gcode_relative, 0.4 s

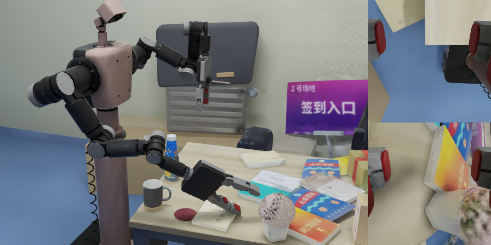R 725 -222 72, 76 41 -51, 58 -5 82, 106. L 334 424 222, -3 -1 -100, 1 -100 1, 106. Camera 993 -1679 931, -32 88 -34, 94 34 0

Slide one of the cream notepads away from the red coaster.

T1 G91 G1 X-18.9 Y2.1 Z0.7 A-0.1 B-0.3 C0.9 S106.0
